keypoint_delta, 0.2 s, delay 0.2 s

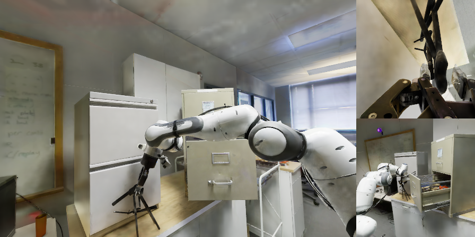R -203 296 697, -41 91 -9, 23 0 -97, 32. Camera 682, 0 -5 100, 100 4 0

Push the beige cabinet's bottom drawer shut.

R526442502496500521502499481
